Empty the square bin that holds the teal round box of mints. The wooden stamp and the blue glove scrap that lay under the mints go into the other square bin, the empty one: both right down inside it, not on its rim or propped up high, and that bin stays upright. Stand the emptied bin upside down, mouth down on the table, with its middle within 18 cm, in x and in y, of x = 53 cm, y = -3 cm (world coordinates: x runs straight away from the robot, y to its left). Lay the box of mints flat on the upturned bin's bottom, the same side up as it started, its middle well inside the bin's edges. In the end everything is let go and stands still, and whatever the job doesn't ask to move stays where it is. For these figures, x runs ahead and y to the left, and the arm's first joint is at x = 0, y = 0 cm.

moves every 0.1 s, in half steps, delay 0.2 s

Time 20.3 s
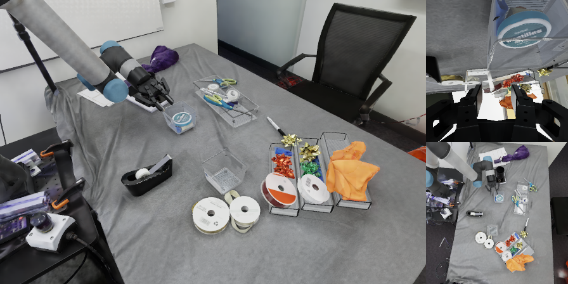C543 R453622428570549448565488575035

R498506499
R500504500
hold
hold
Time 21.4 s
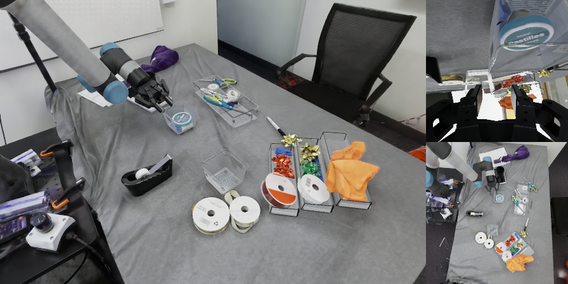C543 R453624428570548447564489576035

R511524491
R509522492
R508520494
R507518495
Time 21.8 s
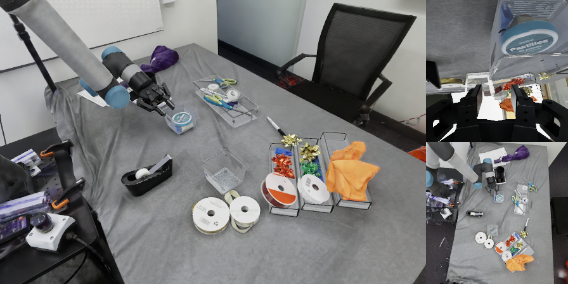C543 R454627427570548447564489576035

R505518497
R506516500
R506514500
R506512500
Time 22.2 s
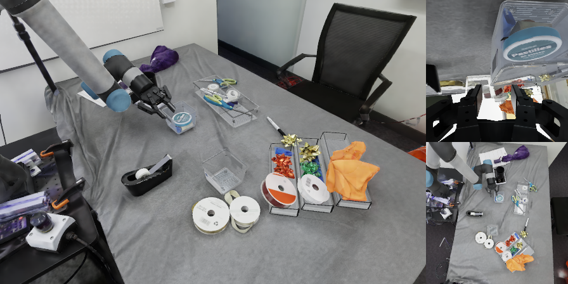C543 R454629426570548447564489576035

R504512498
R504510498
R504510498
R504508498
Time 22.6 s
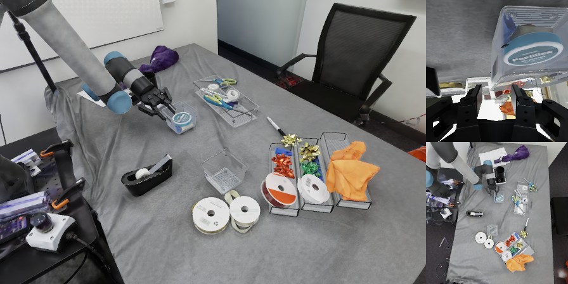C543 R454631426570548447564489576035

R503508500
R503508500
R503508500
R503508500
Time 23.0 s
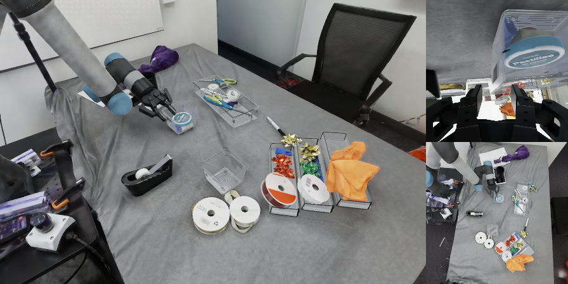C543 R455632426570548447564489576035

R504508501
R506508500
R506506500
R504506498
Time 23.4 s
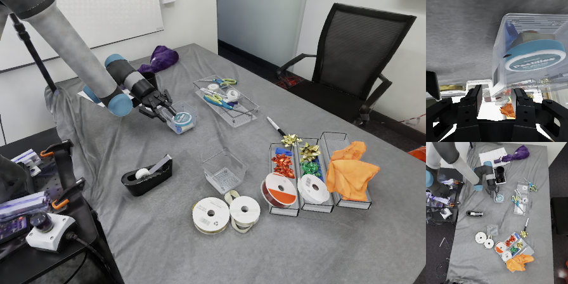C543 R454634426570548447564489576035

R503506500
R503504500501502498465
R503502500501502498465
R503500500501502498465
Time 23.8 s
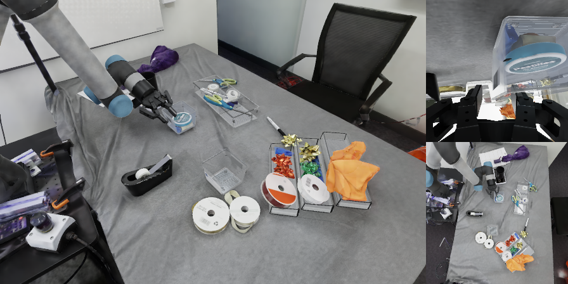C543 R455634426570548447564489576035

hold
R503498500500500500479
R503498500500500500493
hold
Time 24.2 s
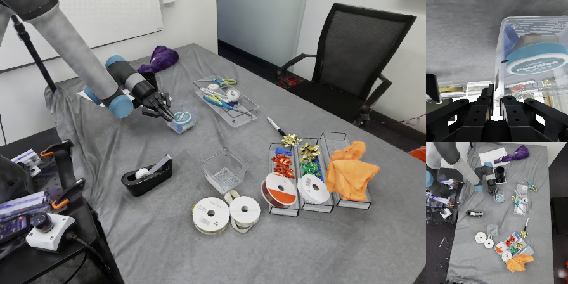C543 R455635426570548447565489575005

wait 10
R501488498505500504497
R503478497506500508497
R504466495511500512497
R505460494512498513497
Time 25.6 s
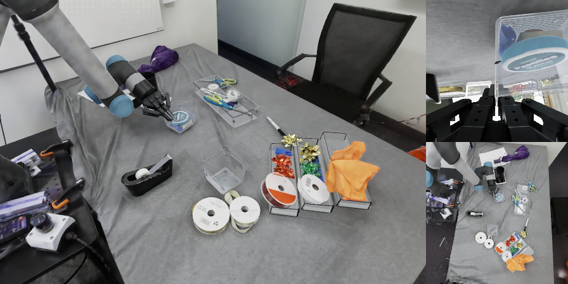C543 R455634426570549447565489575003

R504458493514498515497
R506464490519498524497
R508472488527498534497
R510482485533496542497
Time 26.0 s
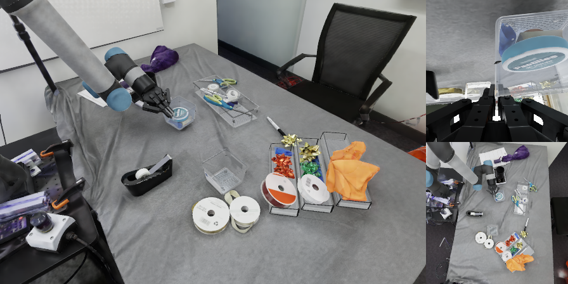C543 R456630426567555450565489575003

R510488482539496547497
R510496482541496551497
R509500484541496554497
R507504485539498555497
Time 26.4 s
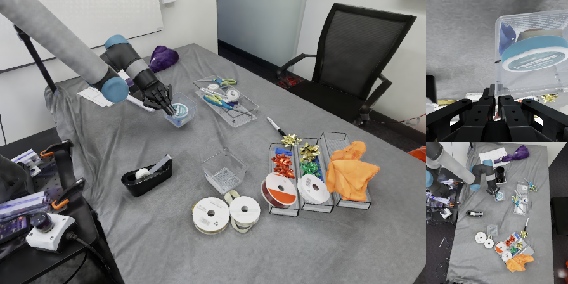C543 R458628424558571459566489575003

R509506487538498557497
R508508488538498557497
R508510488538498557497
R508514491538500557497
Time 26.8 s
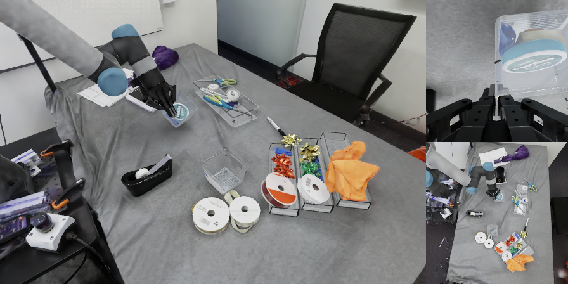C543 R459628422540588473567492574003

R507516492538500557497
R505520494537500558497
R504522495537502558497
R501528498537502558497
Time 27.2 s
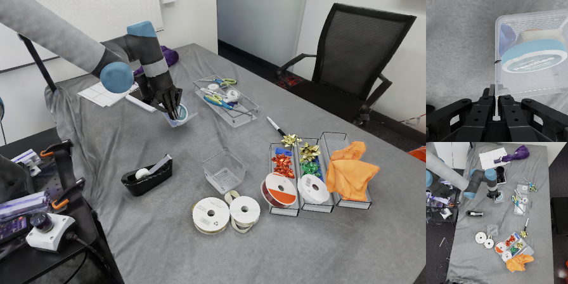C543 R460631421518598488568497573003

R500532500536502560497
R502536501536502560497
R500538503536502560497
R503536500535504557497
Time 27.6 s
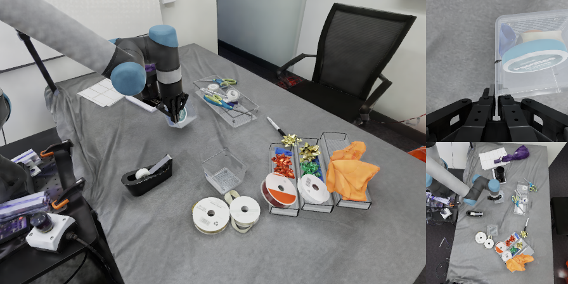C543 R460634421493600503568503573003

R504534498535504554497
R507530495535506551497
R508528494533506550497
R501522498530506545497
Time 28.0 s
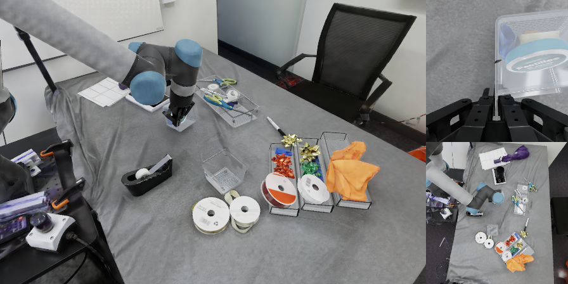C543 R460638421470594517568508573003

R495516503528506540497
R487510509525506535497
R480506514525504532497
R477504517524504531497
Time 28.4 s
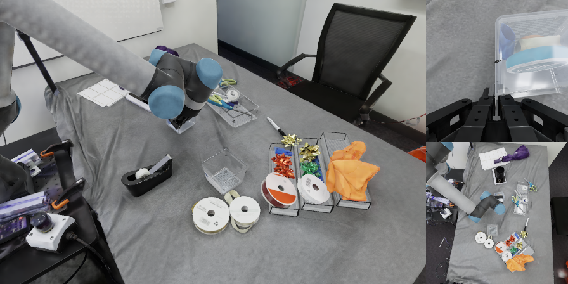C543 R461640421454584530568511573003

R474502517522504530497
R473500519521504531497
R473500519521504531497
R474498517522504532497
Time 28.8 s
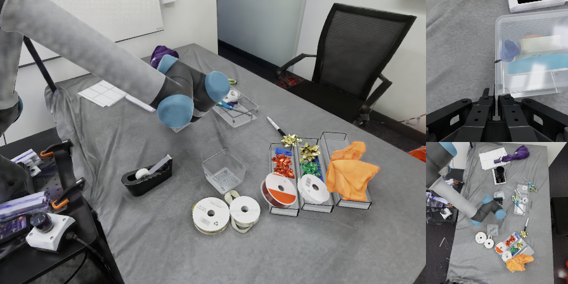C543 R458640423445574538567513573003

R474498517522504532497
R473496519524504534497
R472494520524504534497
R470490522524504534497
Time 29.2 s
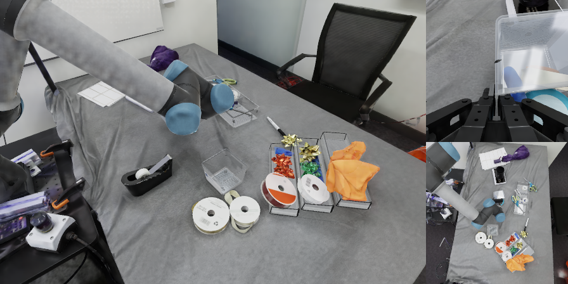C543 R455640425436562546567515573003

R468488522525504535497
R466486524524504534497
R463486524524504531497
R466486524519504527497
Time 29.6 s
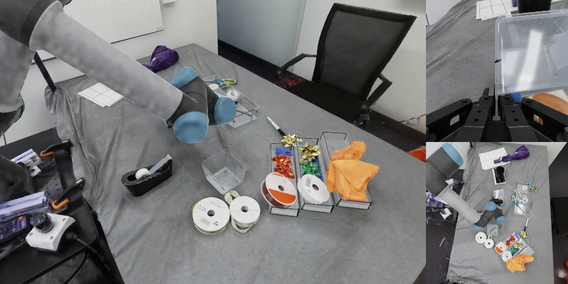C543 R452639427430548552566516574003

R463488518514502520497
R461488511510500516497
R457488507508498512497
R451490505506496511497
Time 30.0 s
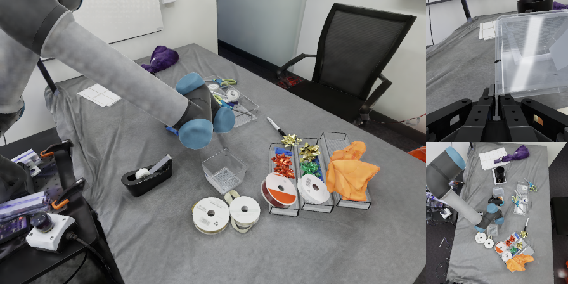C543 R448636430426536557565517574003

R448488505505494510497
R451488505506494508497
R451490502505494507497
R449492501503492505497
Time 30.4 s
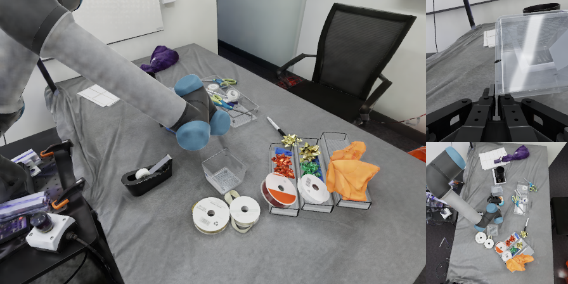C543 R443635431424531557563518575003

R446494498503492503497
R444496497502490501497
R444498497502490501497
R444498497502490501497
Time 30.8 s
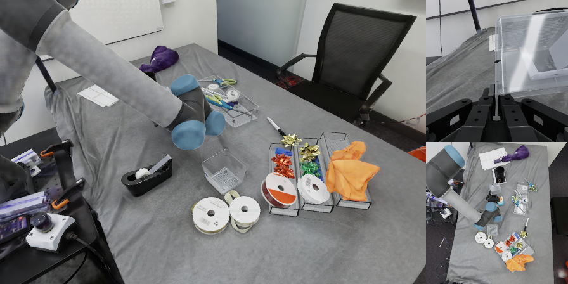C543 R437634431422528555561518577003

R444498497502490501497
R446498495502492501497
R446498495502492501497
R446500495502492501497
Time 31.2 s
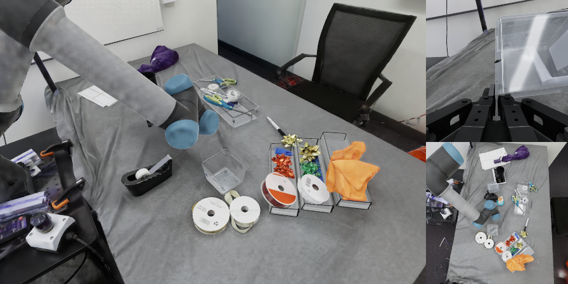C543 R431634430420528553558518579003

R444500497502490501497
R444500497502490501497
R444500497502490501497
R444502497502490501497
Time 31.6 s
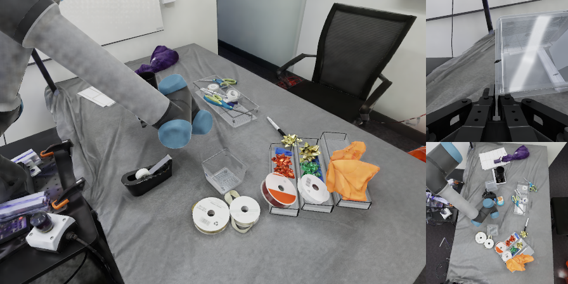C543 R425634430418527551556517581003

R444502497503490500497
R444502497503490500497
R446502495503490500497
R446500495502492501497
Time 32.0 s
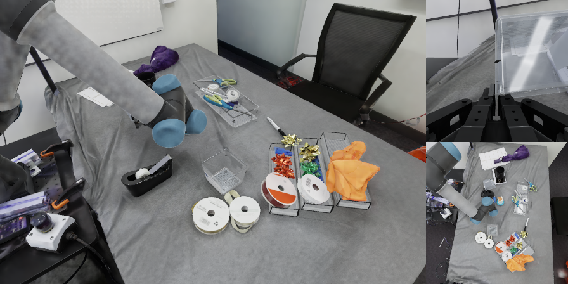C543 R419635429416526548553517583003

R446500495502492501497
R444500497500492500497
R444500497500490500497
R444502497500490500497
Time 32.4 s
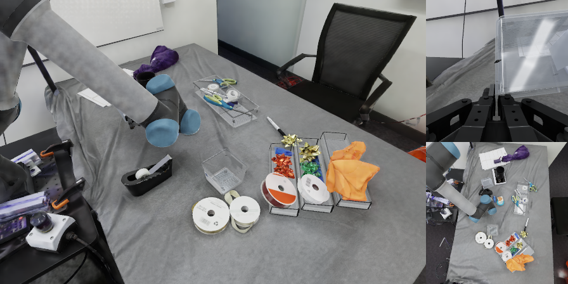C543 R413635429415526545550516585003

R443502496502490501497
R444502494502490501497
R444502494503490500497
R446502495503490500497
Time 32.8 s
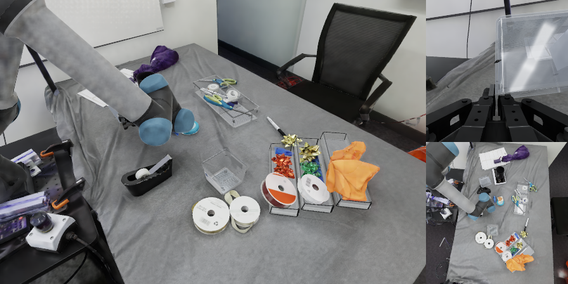C543 R407635428413526542547516587003

R446502495503490500497
R444502497502490501497
R444502497502490501497
R446502495502492501497
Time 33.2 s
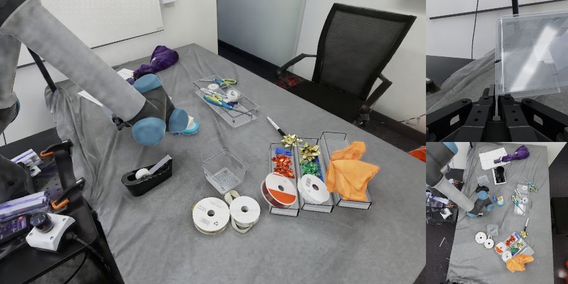C543 R401635428412526540544515589003

R449502495502492501497
R451502495502492501497
R460502497502492501497
R469508497502494501497
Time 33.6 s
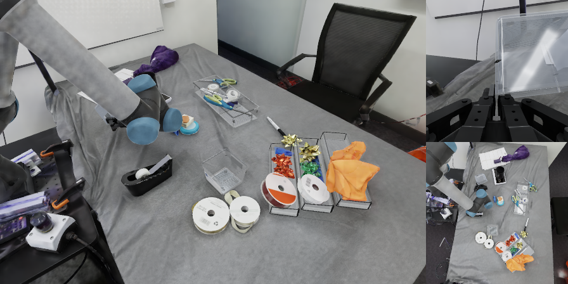C543 R396636427410525537541514590003

R476514498504496501497
R480518496
R481522497504498501497
R484522497505498504497
